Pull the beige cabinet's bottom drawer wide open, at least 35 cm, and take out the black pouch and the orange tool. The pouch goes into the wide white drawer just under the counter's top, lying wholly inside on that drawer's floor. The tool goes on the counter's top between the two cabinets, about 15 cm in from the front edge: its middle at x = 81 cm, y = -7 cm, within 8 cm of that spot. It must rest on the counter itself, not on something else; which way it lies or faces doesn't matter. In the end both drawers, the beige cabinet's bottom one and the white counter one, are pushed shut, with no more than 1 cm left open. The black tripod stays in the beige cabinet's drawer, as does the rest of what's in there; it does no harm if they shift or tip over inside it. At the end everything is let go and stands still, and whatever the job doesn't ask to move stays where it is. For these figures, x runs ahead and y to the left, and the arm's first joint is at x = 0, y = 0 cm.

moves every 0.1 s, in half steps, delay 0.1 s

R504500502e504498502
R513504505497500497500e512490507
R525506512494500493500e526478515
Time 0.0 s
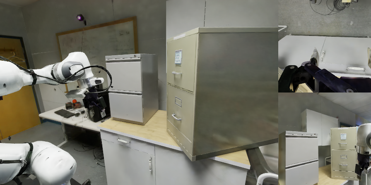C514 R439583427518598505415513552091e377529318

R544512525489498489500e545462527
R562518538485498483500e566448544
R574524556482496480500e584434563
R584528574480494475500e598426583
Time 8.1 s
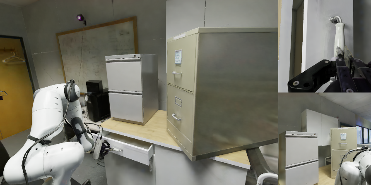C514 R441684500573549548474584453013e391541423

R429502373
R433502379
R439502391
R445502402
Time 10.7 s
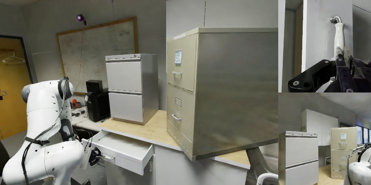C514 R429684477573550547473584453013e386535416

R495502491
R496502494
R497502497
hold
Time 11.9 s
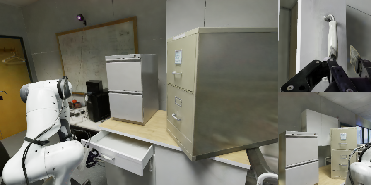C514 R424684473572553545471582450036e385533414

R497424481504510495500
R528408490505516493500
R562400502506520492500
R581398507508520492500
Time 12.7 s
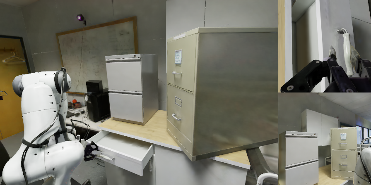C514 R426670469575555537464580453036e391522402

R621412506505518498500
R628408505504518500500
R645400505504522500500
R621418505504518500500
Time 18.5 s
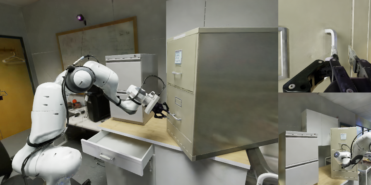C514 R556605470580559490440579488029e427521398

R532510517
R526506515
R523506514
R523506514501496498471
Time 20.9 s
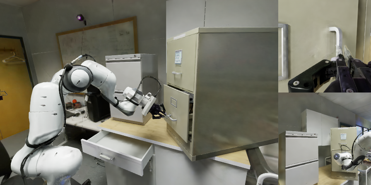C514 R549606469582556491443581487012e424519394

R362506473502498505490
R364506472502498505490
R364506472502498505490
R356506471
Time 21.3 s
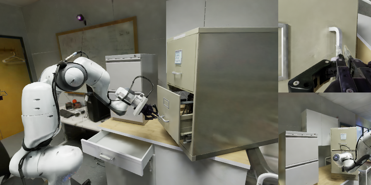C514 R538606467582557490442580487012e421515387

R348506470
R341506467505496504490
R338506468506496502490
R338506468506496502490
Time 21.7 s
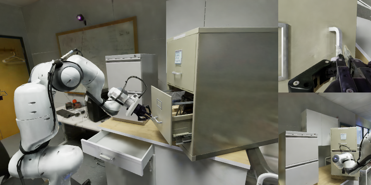C514 R524606464581557489441580487012e419512378

R339506466506496502490
R341506467506496502490
R344506468506496502490
R344506468506496502490
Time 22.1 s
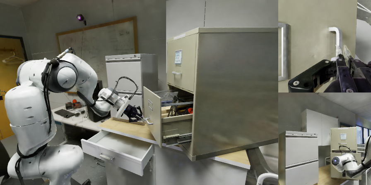C514 R508606460581557489442580487012e417511370

R346506469506496502490
R346506469506496502490
R346506469505496504490
R346506469505496504490
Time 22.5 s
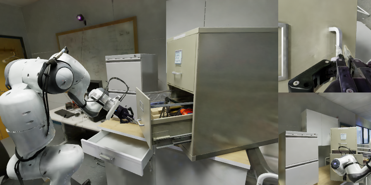C514 R493606457581557488442580487012e416510363

R348506470505496504490
R351506469506494502490
R351506469506494502490
R354506470507494503490
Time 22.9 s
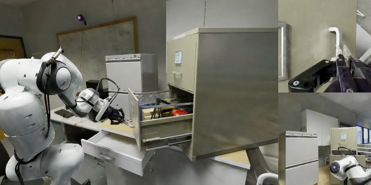C514 R478606454581557488442580486012e415510358

R354506470507494503490
R356506471507494503490
R362506472507494503490
R388506478506494502490
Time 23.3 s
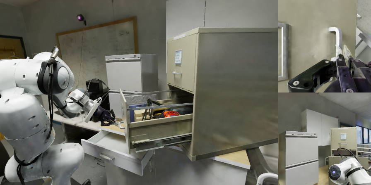C514 R463606451581557488442580486012e414510355

R400506480506494502490
R412506483506494502490
R418506484506494502490
R422506485506494502490
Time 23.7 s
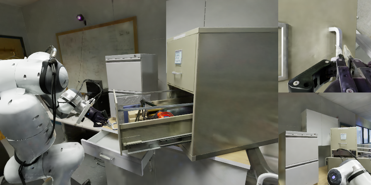C514 R453606449581557488442580486012e414510354

R426506485506494502490
R432506487506494502490
R448506489506496502490
R464506494506496502490
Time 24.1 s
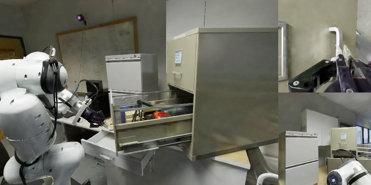C514 R448606448581557488442580486012e413510354

R476506496506496502490
R484506498506496502490
R486506498506496502490
R486506498506496502490
R486506498506496502490
R486506498506496502490
R486504498506496502490
R486506498506496502490
R486506498506496502490
R486506498506496502490
R486506498506496502490
R486506498506496502490
R486506498506496502490
R486506498506496502490
R486506498506496502490
R486506498506496502490
R492500499504498502521
R496496498500500500521
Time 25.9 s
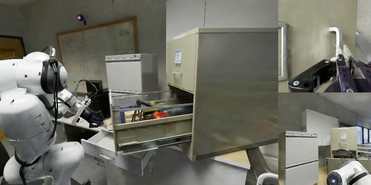C514 R447606448581557488442580486012e413510354

R478482502500500500520
R463466500499502497511
R454450501501504498500
R453438498502506496500
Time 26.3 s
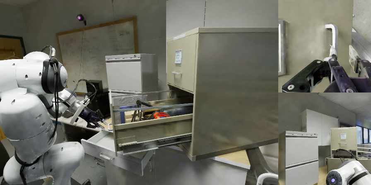C514 R443605449580559490440579487033e413510354

R462418493508518497500
R469402485513528499500
R477388482520540499540
R482380480523546501540
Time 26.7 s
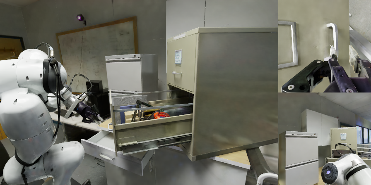C514 R436596450578561487438578495034e412510354

R490376477525550502540
R495376474527552502540
R505376472527552502537
R512376470527554502527
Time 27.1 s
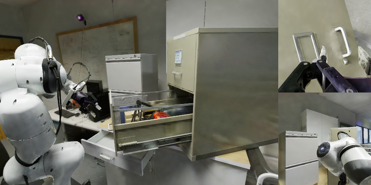C514 R434580449572567480436575519069e412510354

R521376470524554504518
R527374470524554505508
R538374470523554507500
R544374471523556507500
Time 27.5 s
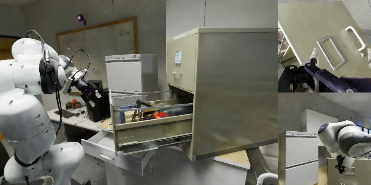C514 R437564447564573474441568544091e412510353

R554382473522556509500
R560392475522556509500
R566412482522556509500
R571430486521558507500
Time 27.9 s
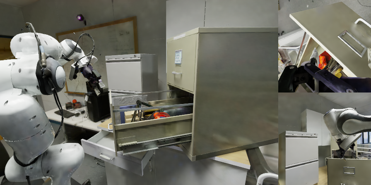C514 R445547445552580471450556566091e412510354

R575452490521558507500
R580466494522556505500
R584480496522556505500
R588490502522556505500
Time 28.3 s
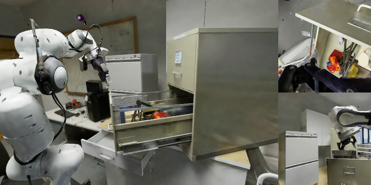C514 R457541444542586471467544583091e413510357

R590500507524554504500
R594508508524554504500
R567506506516540502500
R565510505514540502500
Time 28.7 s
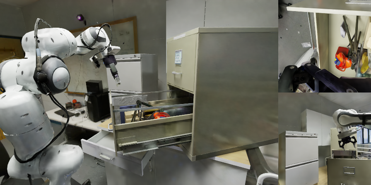C514 R471542446532591474487531594091e415510360

R569514507516542502500
R559512505514536503500
R568518504514538503500
R574522504516540504500
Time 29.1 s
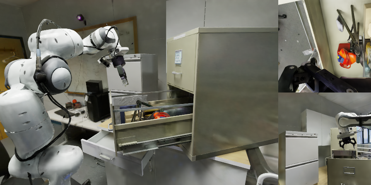C514 R480544448527594478502522597091e416510363

R563520504512536503500
R569524505511538505500
R573528506513540505500
R567526506511536505500
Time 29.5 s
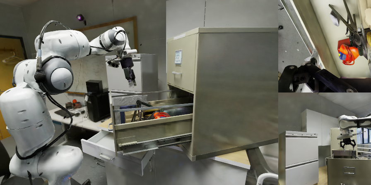C514 R491548449521596482518514597091e418510366

R574530504510538506500
R576534505510540506500
R567530506508538506500
R571536506508538506500
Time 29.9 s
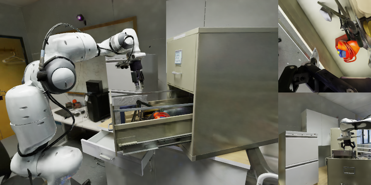C514 R501553451515598487533507594091e420511371

R573540506508540508500
R569540507508538508500
R572546504507538509500
R573552506505538509500
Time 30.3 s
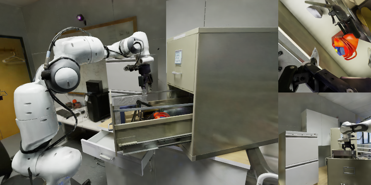C514 R512559453510599492549502587091e423513377

R571554506505538509500
R569562505503536508500
R564568502503534508500
R558570502503532510500
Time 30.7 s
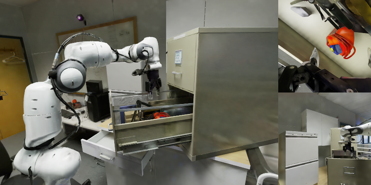C514 R521567455505600496561500580091e427515383

R544556499501526509500
R532552496500520506500
R519546495498516504500
R510542496497514503500
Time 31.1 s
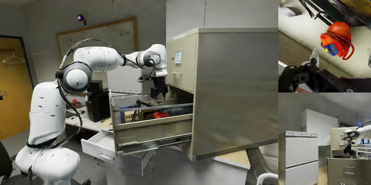C514 R529577456502600499570499571091e431518389

R503540493498512506500
R500538489498510506500
R499534487498508506500
R497530486498508506500
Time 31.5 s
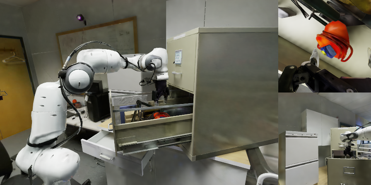C514 R531582457502600499572499569091e432519391

R495528487498508506500
R495528487498508506500
R495528487498508504500
R495524487498506504500
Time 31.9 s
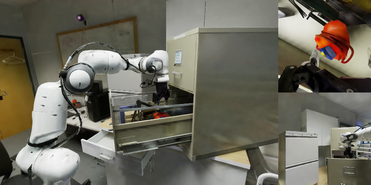C514 R532585457501600499573500568091e433520391

R491518485498506506500
R489512485498506506500
R490508487498504506500
R491508485498504506500
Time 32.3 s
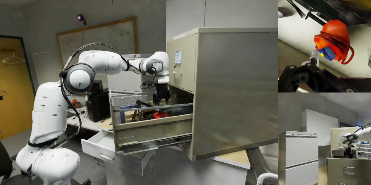C514 R532587457501600500574499568091e433520391

R491508485498504506500
R490508487498504504500
R489504489
R490502494
R491498496
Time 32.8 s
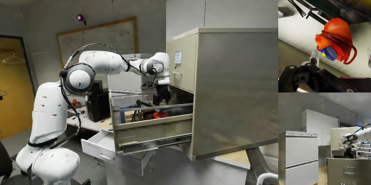C514 R532588456500600499575501566091e433520391

R491496496
R493494497
R493494497
R494496498
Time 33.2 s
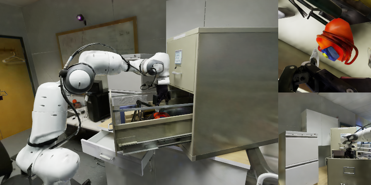C514 R532588456499600499575501566091e433519391

R496498498
hold
hold
hold
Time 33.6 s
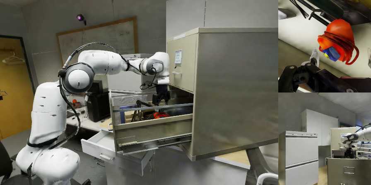C514 R531588456499600500575501566091e432519390

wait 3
R503512499496496498500
R501524498496492498500
R501546498496492498500
R504562500499492497500
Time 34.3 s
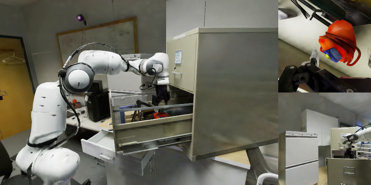C514 R530589455498600498575502567091e432519390

R508572501502492496500
R511570500502492496500
R508562501502492496500
R508548501502494496500
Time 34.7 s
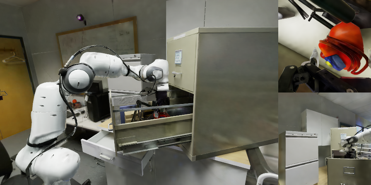C514 R530599455498600497574503567091e432519391

R509538504502494496500
R509532504502494496500
R511528505502494496500
R511526505502494496500
